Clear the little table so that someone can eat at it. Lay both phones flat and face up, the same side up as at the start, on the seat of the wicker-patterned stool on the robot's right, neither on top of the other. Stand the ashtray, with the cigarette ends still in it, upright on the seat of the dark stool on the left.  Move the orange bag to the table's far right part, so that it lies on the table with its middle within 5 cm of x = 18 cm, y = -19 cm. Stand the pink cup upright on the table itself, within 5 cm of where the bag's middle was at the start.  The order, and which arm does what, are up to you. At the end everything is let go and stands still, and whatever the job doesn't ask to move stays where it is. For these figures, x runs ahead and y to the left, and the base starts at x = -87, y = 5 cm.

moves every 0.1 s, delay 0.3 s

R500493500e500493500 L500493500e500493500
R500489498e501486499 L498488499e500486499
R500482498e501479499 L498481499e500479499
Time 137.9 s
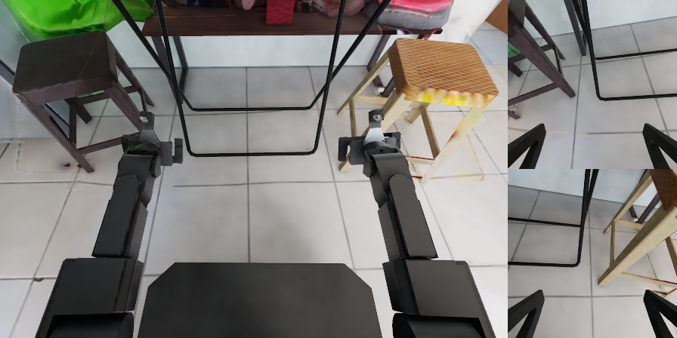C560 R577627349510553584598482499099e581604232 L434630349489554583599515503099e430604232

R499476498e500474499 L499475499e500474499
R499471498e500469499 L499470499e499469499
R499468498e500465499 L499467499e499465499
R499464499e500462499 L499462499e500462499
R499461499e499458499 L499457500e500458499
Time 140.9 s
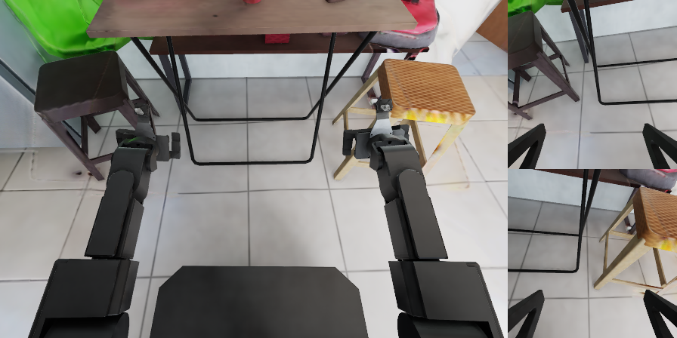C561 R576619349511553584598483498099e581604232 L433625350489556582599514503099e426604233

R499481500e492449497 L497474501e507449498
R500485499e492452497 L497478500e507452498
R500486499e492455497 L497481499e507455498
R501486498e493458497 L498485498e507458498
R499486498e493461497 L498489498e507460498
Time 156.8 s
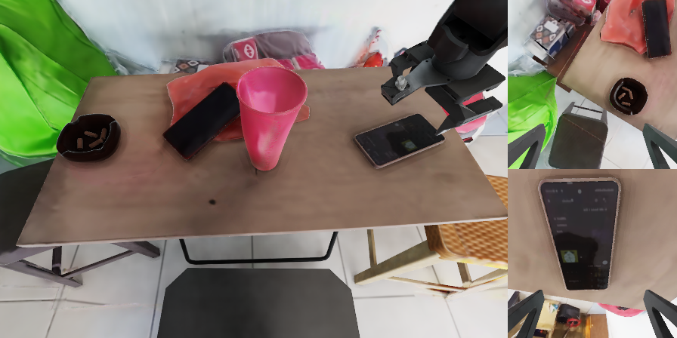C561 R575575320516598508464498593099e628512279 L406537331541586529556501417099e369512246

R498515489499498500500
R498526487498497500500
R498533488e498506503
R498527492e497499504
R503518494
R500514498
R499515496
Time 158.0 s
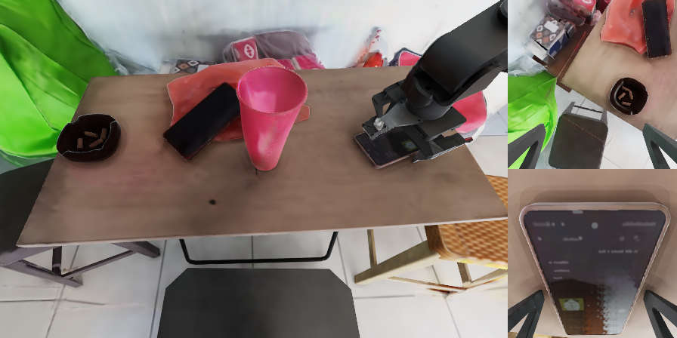C561 R574591317515599507463499593099e627516280 L406537331541586529556501417099e369512246

hold
hold
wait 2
R499499499500500500466
R499499499500500500466
R499499499500499500480
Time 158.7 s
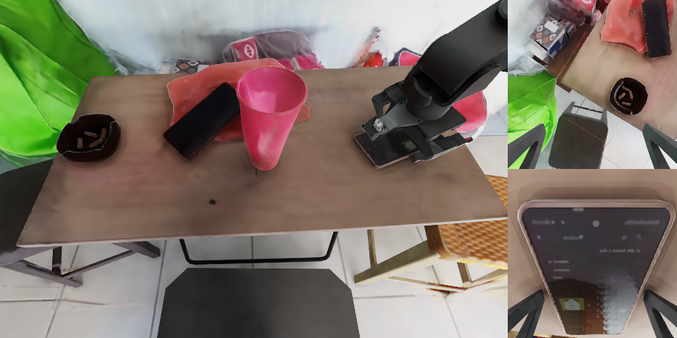C561 R574592317515599507462499593099e626515281 L406537331541586529556501417099e369512246

R499499499500499500487
R499499500500500500487
R500499500500500500487
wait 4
R500488500
R500477500
R505458503
R513446504502502500490e504455484
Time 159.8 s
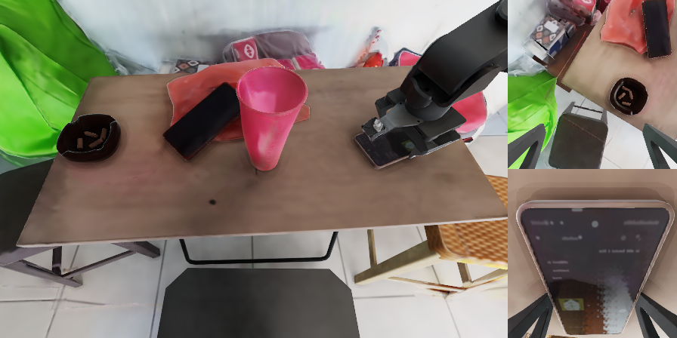C561 R574591316516599507463500593078e626513281 L406537331541586529556501417099e369512246

R538461505503507500490e515463471
R563479504502511499490
R576497500499515500490
R576499504501515500490
R574498506502515500490
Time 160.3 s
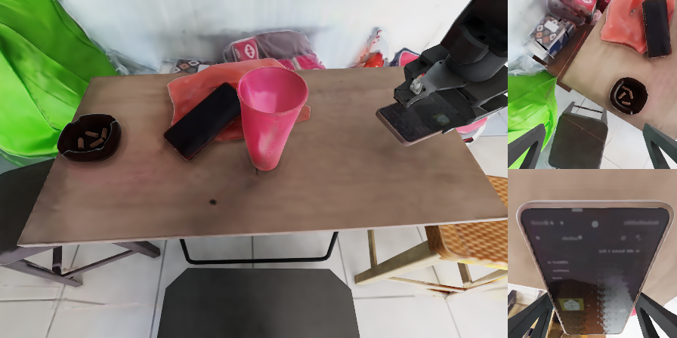C561 R580573317515599508462499593078e628500275 L406537331541586529557501418099e369512246

R572496505502515501490
R573497504501516501490
R573497503501516501490
R573503504502516501490
R571509502502516502490
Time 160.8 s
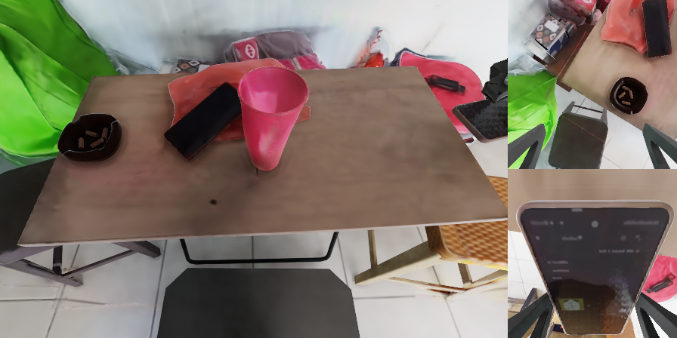C561 R614574316518598503479501598078e639504258 L406537331541586529556501417099e369512246

R560527499501515502490e504509493
R549535497501512501490
R533554494499509501490
R522561493499508501490
R518561495499506500490
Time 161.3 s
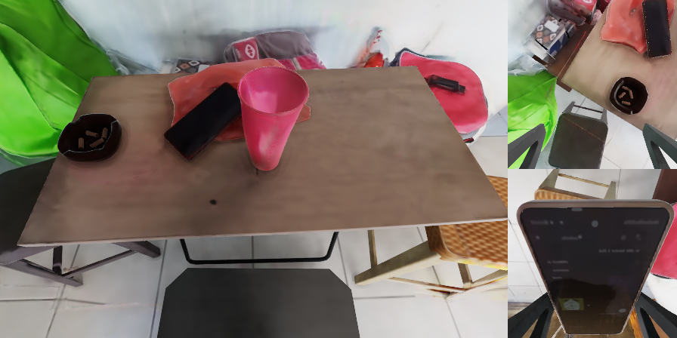C561 R646582318518598501498499600078e642510254 L406537331541586529556501417099e369512246

R518564494497506499490
R519565494497506499490
R521564493498506499490
R523562492498507498490
R525560491498507497490
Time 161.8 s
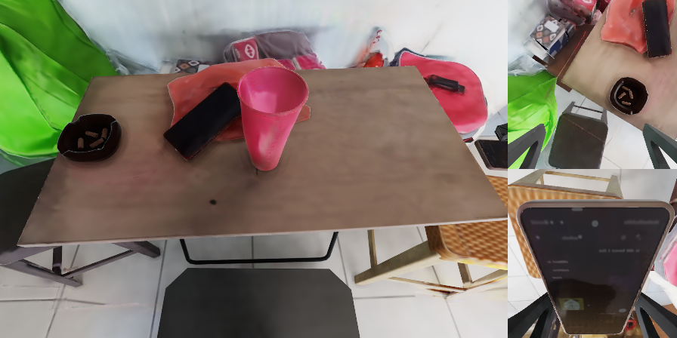C561 R653613319515599501507498600078e639521261 L406537331541586529556501417099e369512246

R521551493498505497490
R518542492498504497490
R517530494499504496490
R517522493499504496490
R515514494500503497490
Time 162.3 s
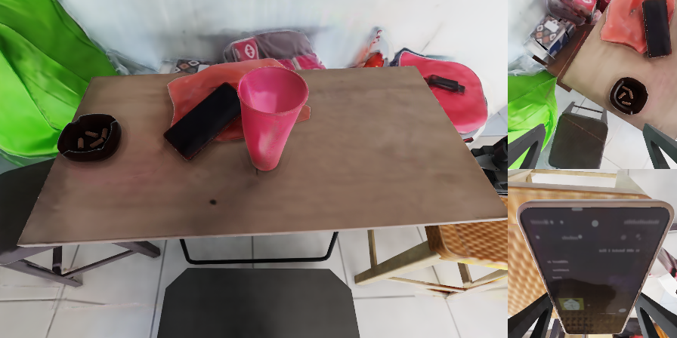C561 R657643318513599499511499599078e629539274 L406537331541586529556501417099e369512246

R515510494500502497490
R513508494500502498490
R512508494499502497490
R511504495499502497490
R511500496499502497490
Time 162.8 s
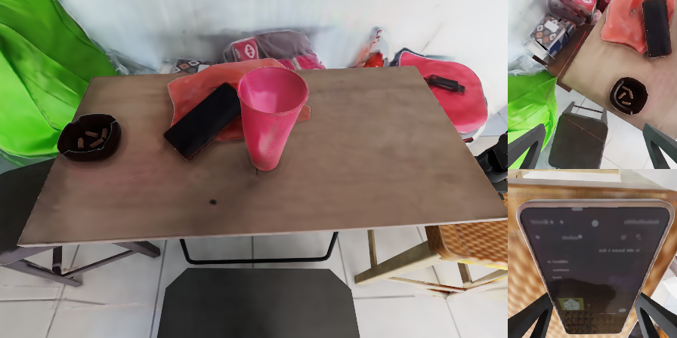C561 R658654318514599499513499599078e622549280 L406537331541586529556501417099e369512246

R510499495
R509499494
R508498494e505499495
R508499494
R503500497
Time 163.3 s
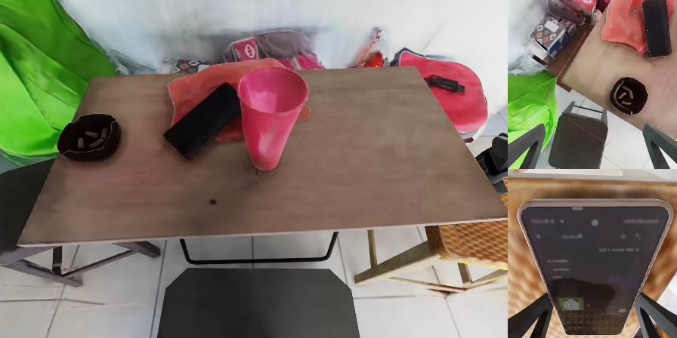C561 R659656318515599498514499599078e618552282 L406537331541586529556501417099e369512246

R504499496
R504498497
R502499498
R502499498
R502499497
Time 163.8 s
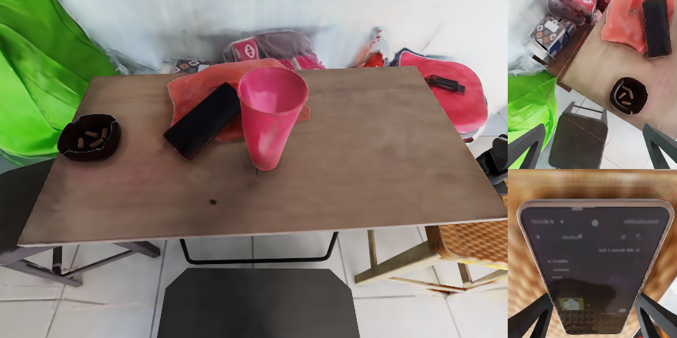C561 R660656318517599498514500599078e618552281 L406537331541586529556501417099e369512246

R502499498
R502499498
R502499498
R502499498
R502496499500500500521 L511503496502502497500
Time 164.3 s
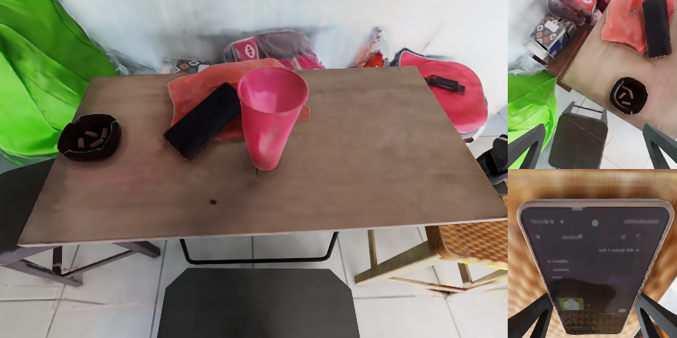C561 R660656318517599498514499599078e619552281 L406537331541586529556501417099e369512246

R501494499500500500521 L521506491504503494500
R500493501501500500515 L536516480506505492500
R495493505 L557521471508510489500
R490489509502499503500 L571524463508513488500
R491482510502499503500 L574524462508513487500
R490461510502499502500 L576525458508514486500
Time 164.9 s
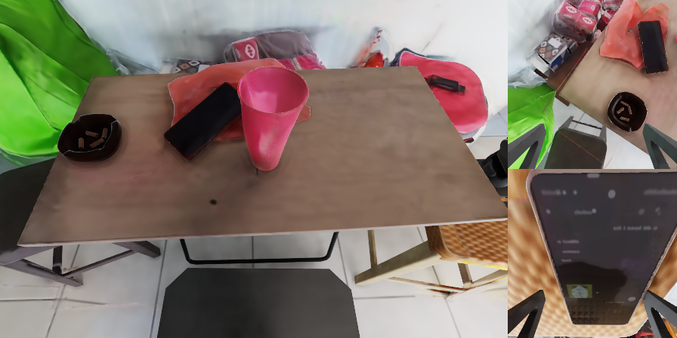C561 R663655315519598497515501599097e622550279 L413540330553576537557501418099e368513242

R488443512503499502500 L575525457507514485500
R481432515505498504500 L576527454505515484500
R474431513504497504500 L576527454505514484500
R468432514504496504500 L577525454504514483500
R470431515505496503500 L583524452504516481500
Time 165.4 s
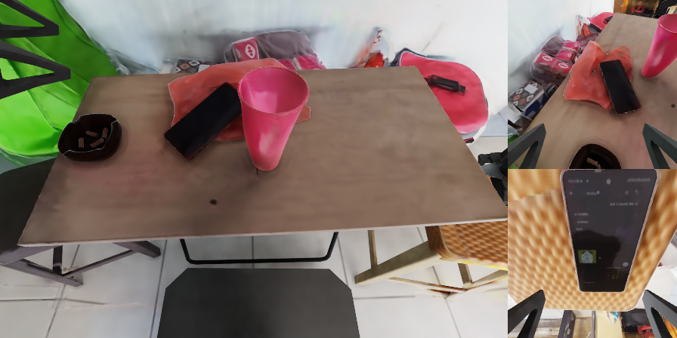C561 R663640312520598494517503598097e632538270 L442549320576550543547503412099e367515236

R474430513505496503500 L581520453504516481500
R476429510504497502500 L575517452502515481500
R479428510504498501500 L557509460501512485500e511541525
R480429510505498501500 L545505466499511489500e510535517
R484433508505498501500 L527494478501507493500
